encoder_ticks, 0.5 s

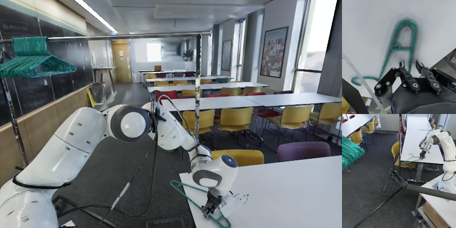R joints -5 44 -16 -101 40 135 -128, 611 -171 13, 4 25 -97, -99 17 0, 40. Camera -24 -522 734, 70 65 -29, 67 -74 -2
1994,2551,1867,900,2502,3582,594,40

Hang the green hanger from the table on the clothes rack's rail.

1993,2550,1867,899,2502,3584,592,0
